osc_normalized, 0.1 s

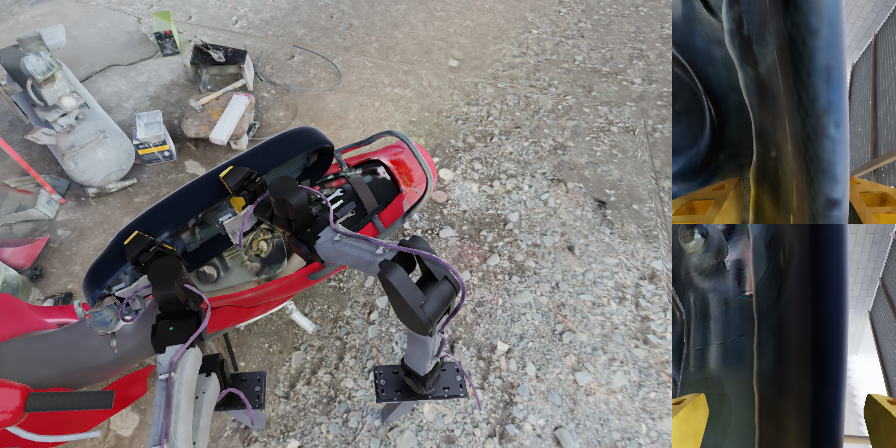R 363 183 875, 56 83 -8, 5 6 100, 73. L 250 350 855, 77 63 -4, -18 28 94, 40. Camera -171 -18 1530, 55 -4 -83, -5 -100 1

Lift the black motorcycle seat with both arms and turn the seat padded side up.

[0.000, 0.000, 0.000, 0.000, 0.000, 0.000, 0.27, 0.000, 0.000, 0.000, 0.000, 0.000, 0.000, 1.00]
